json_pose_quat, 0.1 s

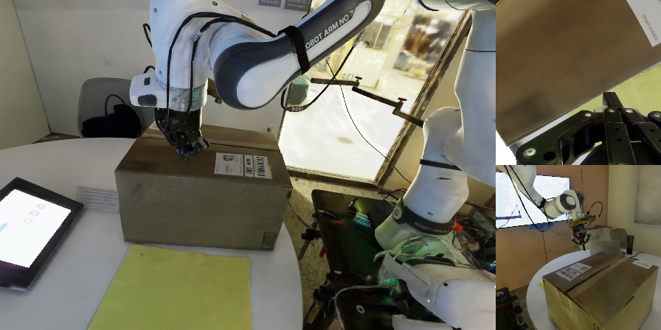R 627 40 325, 7 -29 -95, -91 38 -18, 0. Camera 467 527 628, 1 -86 -52, -98 -10 15
{"arm": {"position": [0.627, 0.040, 0.325], "rotation": [0.050, 0.540, -0.828, 0.142], "gripper": 0.000}}

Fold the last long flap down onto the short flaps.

{"arm": {"position": [0.636, 0.078, 0.309], "rotation": [0.070, 0.558, -0.810, 0.167]}}
